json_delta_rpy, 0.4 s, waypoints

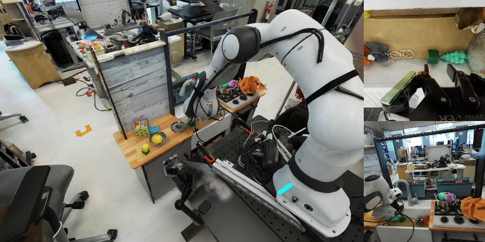R 643 -58 -10, 33 -2 -94, 0 100 -2, 45. Camera -15 472 781, 60 -40 -70, -56 -83 -1

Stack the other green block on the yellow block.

{"arm": {"position": {"x": 10.5, "y": -1.2, "z": -24.3}, "rotation": {"roll": 1.0, "pitch": -1.4, "yaw": -0.8}}}
